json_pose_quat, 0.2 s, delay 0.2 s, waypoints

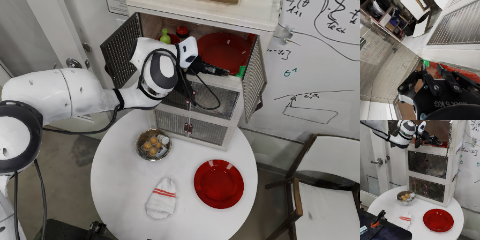R 789 -219 610, 42 -78 -46, 62 62 -48, 40. Camera 162 -232 1224, 52 14 -84, 27 -96 0
{"arm": {"position": [0.789, -0.219, 0.610], "rotation": [0.354, 0.215, 0.827, -0.380], "gripper": 0.040}}

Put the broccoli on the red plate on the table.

{"arm": {"position": [0.801, -0.223, 0.628], "rotation": [0.366, 0.196, 0.815, -0.404], "gripper": 0.041}}
